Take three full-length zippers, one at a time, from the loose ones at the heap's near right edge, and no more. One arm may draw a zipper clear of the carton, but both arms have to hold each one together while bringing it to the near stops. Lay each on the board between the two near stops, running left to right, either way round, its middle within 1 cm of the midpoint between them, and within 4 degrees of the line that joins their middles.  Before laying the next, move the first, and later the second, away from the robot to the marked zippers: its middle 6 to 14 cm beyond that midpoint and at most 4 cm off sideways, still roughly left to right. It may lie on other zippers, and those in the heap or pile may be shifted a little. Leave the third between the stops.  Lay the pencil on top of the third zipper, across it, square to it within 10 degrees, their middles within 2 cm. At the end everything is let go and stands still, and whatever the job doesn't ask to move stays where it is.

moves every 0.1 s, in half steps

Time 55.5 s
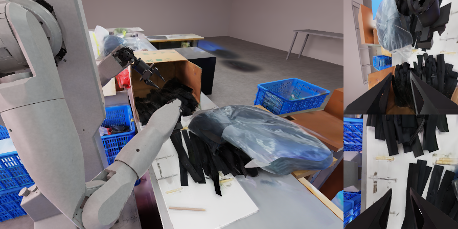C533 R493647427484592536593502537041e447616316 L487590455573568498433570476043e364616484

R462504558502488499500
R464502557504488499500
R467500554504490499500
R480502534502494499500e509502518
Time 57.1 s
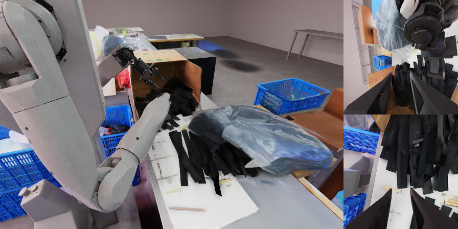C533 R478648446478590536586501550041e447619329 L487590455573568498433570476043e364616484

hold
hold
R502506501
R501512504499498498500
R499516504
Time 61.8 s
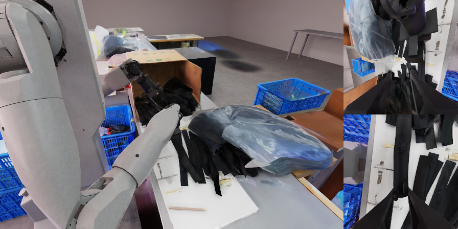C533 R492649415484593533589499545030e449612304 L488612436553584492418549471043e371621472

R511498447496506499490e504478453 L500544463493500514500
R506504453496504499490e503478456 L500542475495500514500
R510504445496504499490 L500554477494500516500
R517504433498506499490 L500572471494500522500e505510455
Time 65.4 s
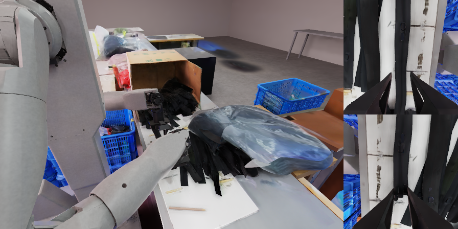C533 R500657381488595529593500537030e441599279 L484654425508596474406499466043e377623462

L500514500
L499516498
L498518499e499498513
L496516499e498496517
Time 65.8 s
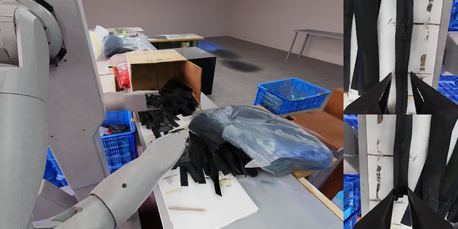C533 R500657381488595529593500537030e441599279 L485657425509596474406499466043e376623462

L497514503
L501510504
L505510503
L505514503
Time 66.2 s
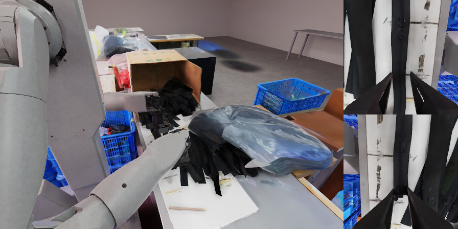C533 R500657381488595529593500537030e441599279 L484658424507596473406498467043e376623464

L500500500500500500500
L500500500
hold
hold
L500502500500500500460
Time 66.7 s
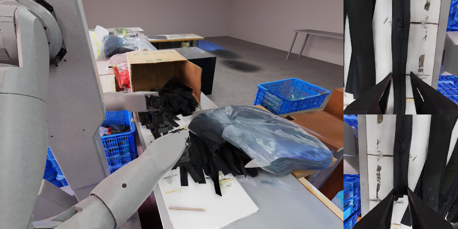C533 R500657381488595529593500537030e441599279 L484658424508596473406498466037e376623464

L501502502500500500460
L499500498500500500471
L499500498500500500471
L500500500500500500471
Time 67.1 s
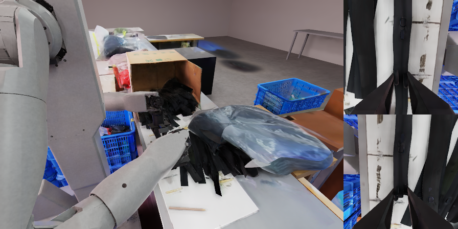C533 R500657381488595529593500537030e442599278 L484658425508596473406499466030e376623464

R505474486 L503472489
R509448473 L508444475
R513444449 L513434455
R511458435 L520438445
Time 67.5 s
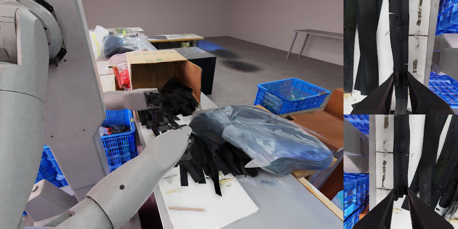C533 R502647375487595530593500537030e442595274 L484650418507596473406498467030e380623463

R503476443 L515458455
R494500439 L507488448501500498490
R494510439 L501508444
R490516439498500499490 L501516444504500499490
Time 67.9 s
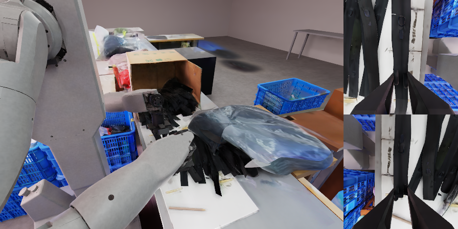C533 R502646364488595530593500537030e439588266 L485648408508596474406499467030e383624459

R491514459 L503508464e495506452
R493522483 L505516486e485506452
R499526496 L501528496
R503528495 L496534493
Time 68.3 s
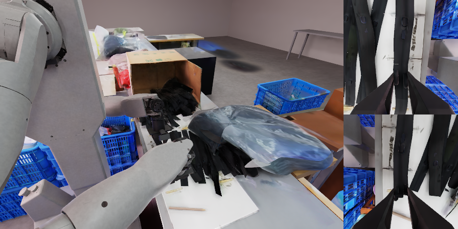C533 R501650360489595529593499537030e436586263 L486652404508596475406499467030e382624451

R499528496 L497528497
R501522496 L501518498e484502471
R503518495 L502514499e485502467
R503518495 L499516496
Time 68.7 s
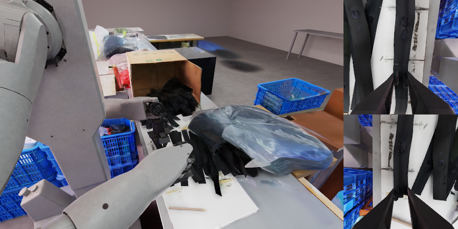C533 R501653360489595529593499537030e435587264 L486655404508596475406499467030e380625447

R501518496 L498516494
R499518498 L499516498
R501514498 L502510499
R501508498 L500506500e491500482
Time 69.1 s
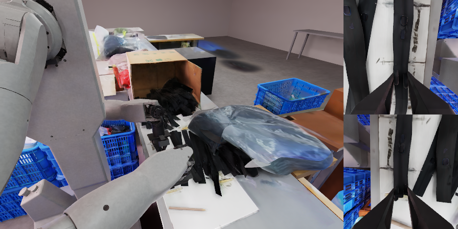C533 R501656359489595529593500537030e435587264 L486658403508596475406499467030e379625446

R501504498 Le491500484
hold
hold
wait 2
R502500499498502501514 L500498500499500498515
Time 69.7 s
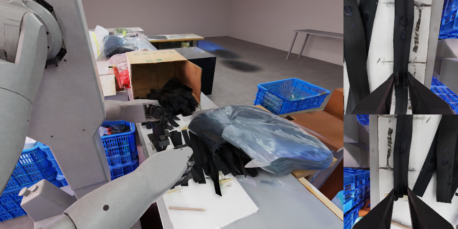C533 R501656359489595529593499537030e435588264 L486658403508596475406499466030e379625444

R500498500498502501511 L500496500499500498515
R500498500500500500510 L498496501500500500514
R500496500 L500494500
R500486500 L501466502e506500490
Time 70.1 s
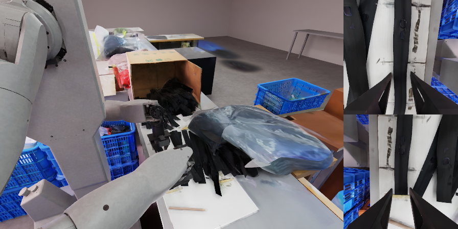C533 R501656359489595529593499537038e435588264 L485658403508597475406499467043e379625444

R501480502 L501436504e512500493
R499480502 L507434502
R498478501 L510438516501500489500
R498474501 L509438535506500482500
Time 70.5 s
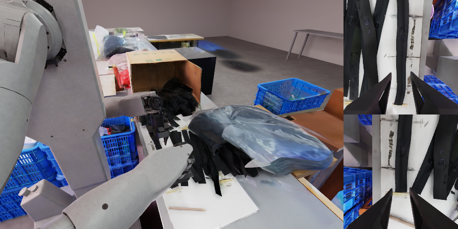C533 R501653359489595529593499538038e435587264 L486648404510596475406501467043e380625444

R498472501 L504436547506500478500e479500514
R499472502 L502440553508500477500e475500513
R498472501 L499446552509498479500
R498470501 L495446545507500480500
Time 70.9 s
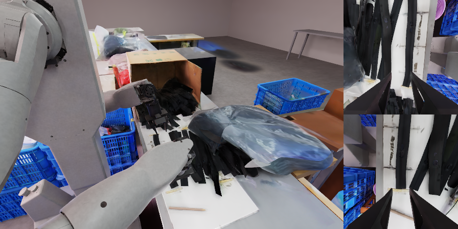C533 R502648359489595529593499538038e436585262 L487634415526595481408519467043e376625448

R498480501 L498468532505500486500
R496480501 L500466537505500486500
R496476501 L501458541506502484500
R498470501 L502446545507500480500
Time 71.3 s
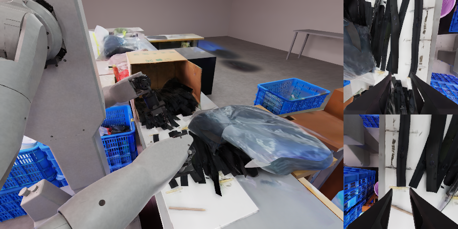C533 R501644359489595529593499538038e437583261 L487626423537592485411531468043e373624452

R501478502 L501464535507500486500
R498484501 L498474523504500491500
R496484501 L497474521504500491500
R497484503 L500474525503500489500
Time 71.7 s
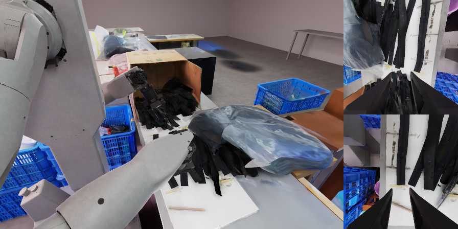C533 R501641359489595528593499538038e438582261 L488620429545589488414539468043e371624456

R499486502 L500478523504500491500
R499488502 L498484517503500495500
R501488502 L499486513501502496500
R498488501 L501486510500502494500e498496523
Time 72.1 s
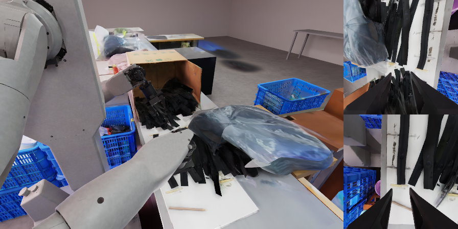C533 R501640359489595528593499538038e438582260 L488617432548587489415543469043e370623458

R498490501 L501486512e499496527
R499490502 L497488513503500497500
R496492501 L501484512503500495500
R497492503 L502486506
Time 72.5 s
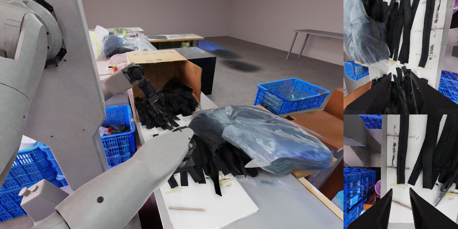C533 R501638359489595528593499538038e438581260 L487616434550586490416545470043e369623462

R499494502 L502494501
R498496501 L502496501
R498496501 L502496501
R499496502
hold
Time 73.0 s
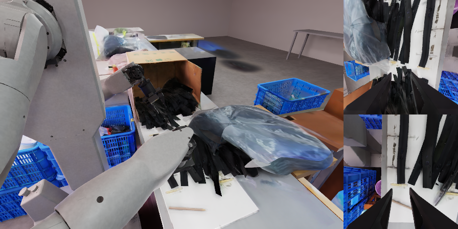C533 R501638359489595528593500537038e438581260 L487615434550586490416546470043e369623462

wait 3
Re500500500
R502500508504504499500e498502501
R503498518508506498500e494504502
R505496526514508496500e492506502
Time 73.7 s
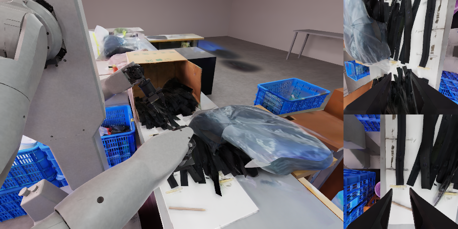C533 R502637361491594532594497535038e438581260 L488615434551586490416546470043e370623462

R507494533517510495500e488508503
R510494537520514497500e485512504
R511492542524516496500e483514507
R516488543526520495500e479514506
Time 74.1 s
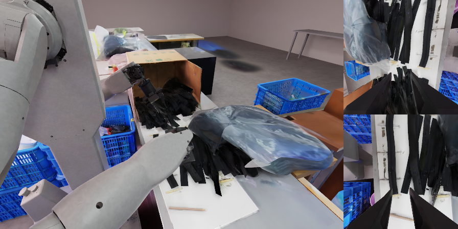C533 R505635369498588547597489524038e436583261 L488615434551586490416546470043e370623462

R518486543528524495500e477514506
R522482544529528494500e475516507
R525480539528530497500e473516509
R527480532528534497500e472518510
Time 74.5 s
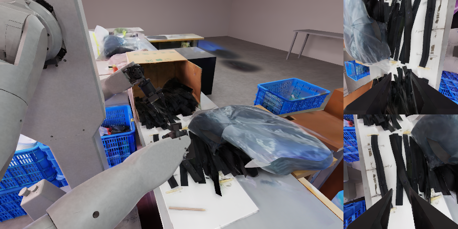C533 R510631378513577563599483500038e431586262 L488615434551586490416546470043e370623462

R536478526528538497500e470518510
R535482515527540499500e467516509
R536484505525544502500e466516511
R538486494523546502500e463516510
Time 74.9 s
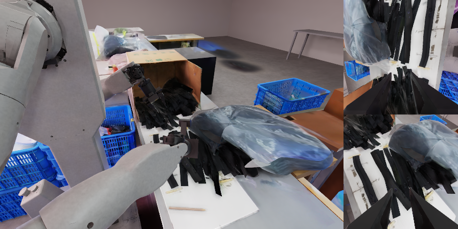C533 R519626380535563569593484467038e425589264 L488615434551586490416546470043e370623462

R535494484519548503500e464516512
R534500474516550506500e464516512
R532506465515550508500e462514512
R527512455513550511500e462514512
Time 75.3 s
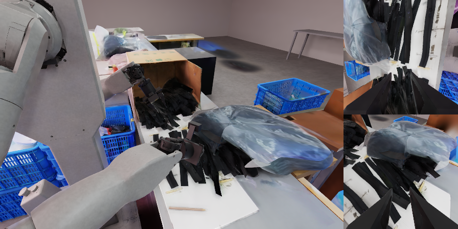C533 R527626374556557559575494435038e419592266 L488615434551586490416546470043e370623462

R519520447509550512500e461512510
R509526442506548515500e461510510
R500532438502546516500e461510510
R493536436500544516500e462510512
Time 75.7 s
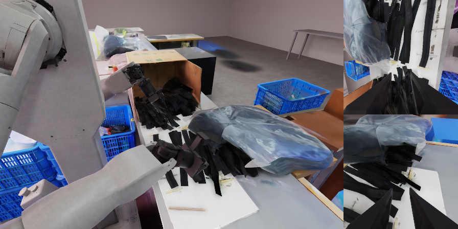C533 R530631362568562539549502413038e412594268 L488615434551586490416546470043e370623462

R485540438501542518500e462508512
R477540438499540521500e464508512
R471538439496536522500e468506511
R468536444495534520500e470506510
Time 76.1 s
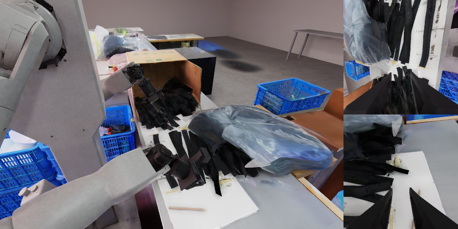C533 R525638349567572519522505402038e405595270 L488615434551586490416546470043e370623462

R466536449494530518500e472504510
R463534454494526518500e472504510
R462530458494524518500e475502509
R466524466494520516500e479502508
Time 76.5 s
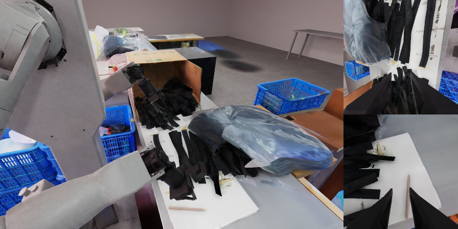C533 R518645339559581504503502400038e401595271 L488615434551586490416546470043e370623462

R469520471495516514500e481502507
R477514475496512509500e485500504
R481512482498508507500e486500504
R487508489499506504500e492500502
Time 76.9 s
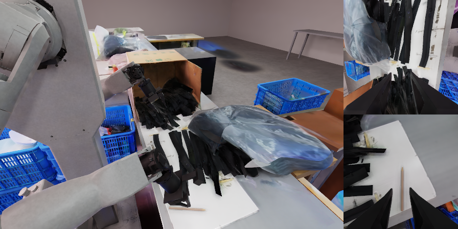C533 R514647335553585498495500400038e398596272 L488615434551586490416546470043e370623462

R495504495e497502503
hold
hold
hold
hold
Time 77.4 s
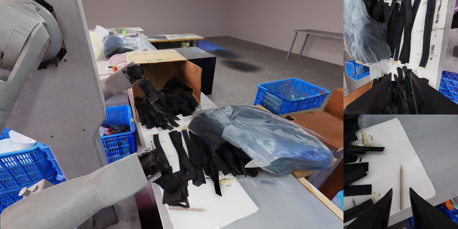C533 R513648335553585497494500400038e398596272 L488615434551586490416546470043e370623462

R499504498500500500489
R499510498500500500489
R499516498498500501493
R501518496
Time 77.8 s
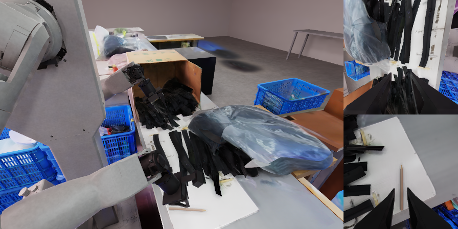C533 R513649335552585497495499400027e397596273 L488615434551586490416546470043e370623462

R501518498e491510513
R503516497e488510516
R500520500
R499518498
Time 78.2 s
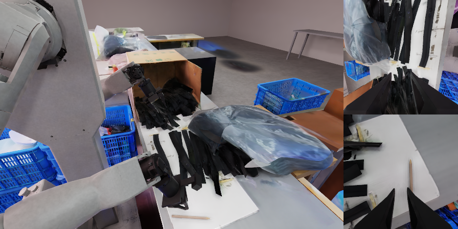C533 R513652335552585497494500400027e396597275 L488615434551586490416546470043e370623462

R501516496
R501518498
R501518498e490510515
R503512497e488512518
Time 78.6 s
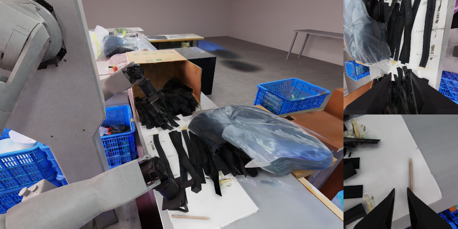C533 R513656334552585496494499400027e395598275 L488615434551586490416546470043e370623462

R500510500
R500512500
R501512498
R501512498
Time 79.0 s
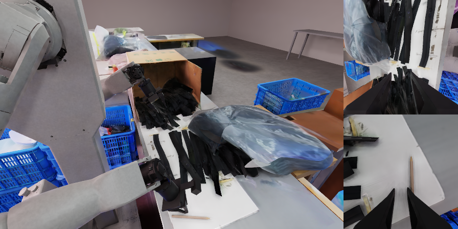C533 R513657334552585496494500400027e394599277 L488615434551586490416546470043e370623462

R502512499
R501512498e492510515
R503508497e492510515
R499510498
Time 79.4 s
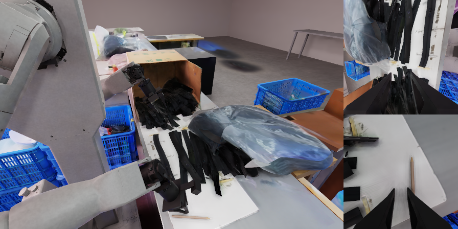C533 R513658334553585496494500400027e393600279 L488615434551586490416546470043e370623462

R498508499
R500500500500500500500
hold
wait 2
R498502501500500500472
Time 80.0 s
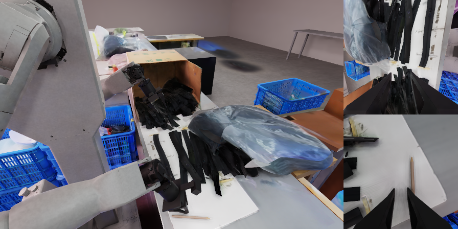C533 R513658334553585496494500400027e393600279 L488615434551586490416546470043e370623462

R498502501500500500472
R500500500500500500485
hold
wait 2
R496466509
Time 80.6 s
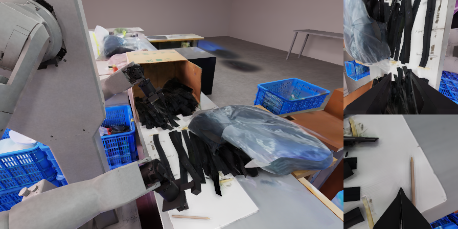C533 R513658334553585496494500400000e393600279 L488615434551586490416546470043e370623462

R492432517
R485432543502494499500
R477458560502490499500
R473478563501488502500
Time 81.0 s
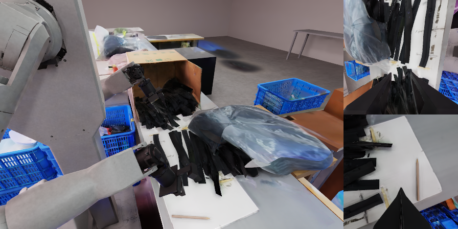C533 R509647343553585499498500400000e392601281 L488615434551586490416546470043e370623462

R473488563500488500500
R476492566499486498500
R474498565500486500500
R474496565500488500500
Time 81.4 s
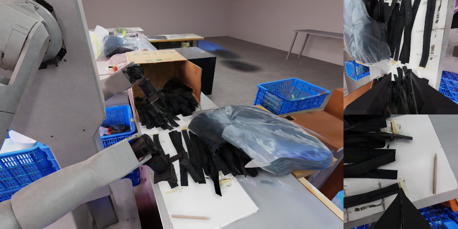C533 R503647356552585504507500400000e393603283 L488615434551586490416546470043e370623462

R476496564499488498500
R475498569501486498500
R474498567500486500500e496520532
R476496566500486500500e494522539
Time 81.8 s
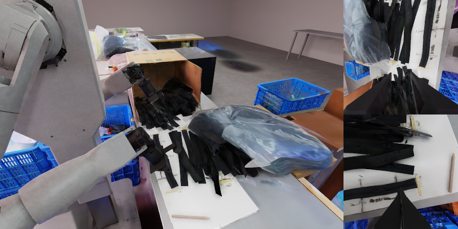C533 R497648369552585508517499401000e393606288 L488615434551586490416546470043e370623462

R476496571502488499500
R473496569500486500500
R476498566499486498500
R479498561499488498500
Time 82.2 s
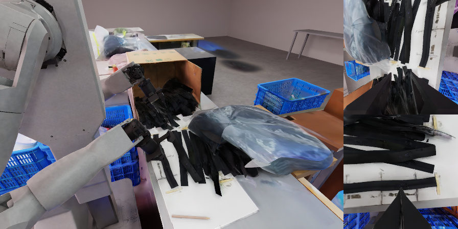C533 R491647383551585514527500404000e392610295 L488615434551586490416546470043e370623462

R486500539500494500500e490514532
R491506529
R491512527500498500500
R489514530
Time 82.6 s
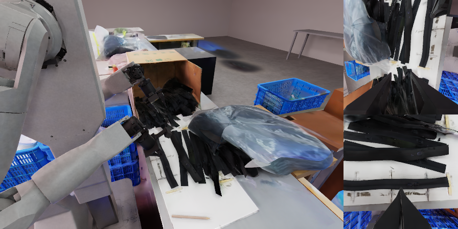C533 R489649390550585515529500404000e391612300 L488615434551586490416546470043e370623462

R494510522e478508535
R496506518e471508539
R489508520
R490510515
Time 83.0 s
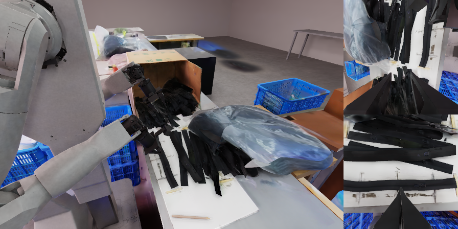C533 R488650394551585516529500404000e387614306 L488615434551586490416546470043e370623462

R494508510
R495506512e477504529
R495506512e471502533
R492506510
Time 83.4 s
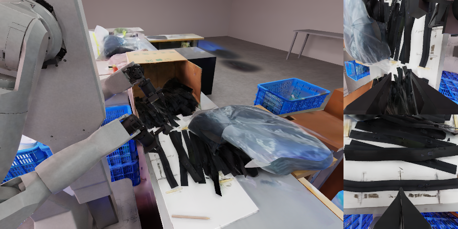C533 R487650396551585516529500404000e385614310 L488615434551586490416546470043e370623462

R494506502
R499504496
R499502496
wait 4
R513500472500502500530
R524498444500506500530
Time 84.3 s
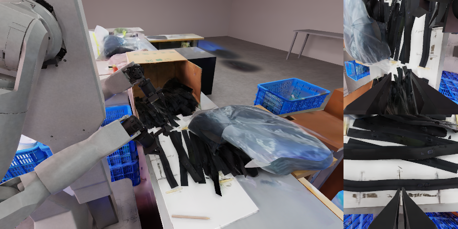C533 R488651393550585515528500404015e384614309 L488615434551586490416546470043e370623462

R522498444498508501524
R516496452500508500506e485490490
R516496452502508501500
R521496439502510501500
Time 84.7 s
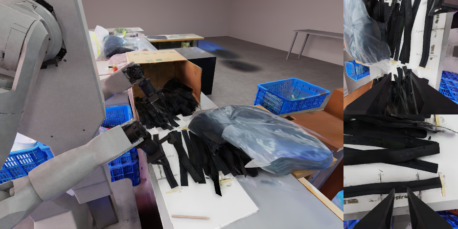C533 R493651381551585511522499402028e383612305 L488615434551586490416546470043e370623462

R524496436502508499500
R524496436502508499500
R525496437500510500500
R525494439502510499500
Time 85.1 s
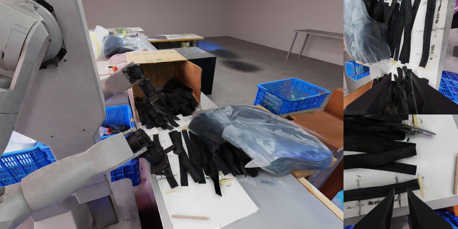C533 R499650367552585507516498401028e383610300 L488615434551586490416546470043e370623462

R526494441502510499500
R525496439502510499500
R525496439502510499500e513486463
R525498437502510499500e517484456
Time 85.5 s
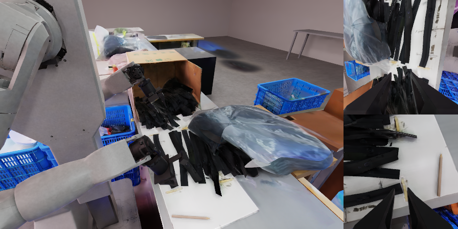C533 R503649356552585505510500401028e383608297 L488615434551586490416546470043e370623462

R528498435499510498500
R530498434500510500500
R528500441502510501500
R524500444502510499500e521480455
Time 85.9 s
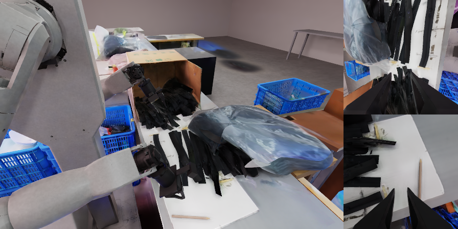C533 R510649341553585501502500400028e386605290 L488615434551586490416546470043e370623462

R513500463502506499500e522476451
R513498465499504498500
R515498469499506498500
R514500474502506499500
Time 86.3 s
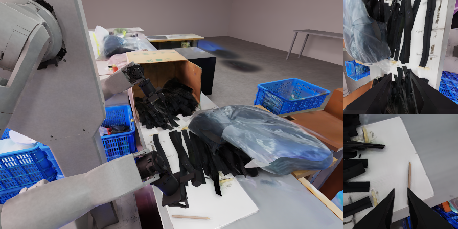C533 R513648334553585498499498400028e389602283 L488615434551586490416546470043e370623462

R511500478502506499500e519480464
R507500481e522476459
R509498481
R509500487502504499500
